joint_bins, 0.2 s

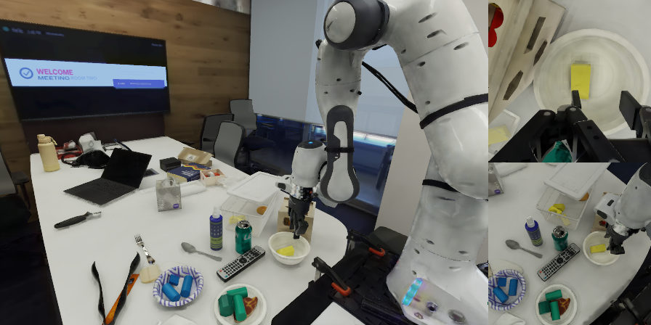R joints 13 29 -25 -154 -43 191 -22, 388 -41 124, 11 -8 -99, -82 56 -14, 45. Camera -35 584 637, 71 -63 -33, -66 -75 2

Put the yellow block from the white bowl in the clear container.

129 136 127 131 129 133 130 127
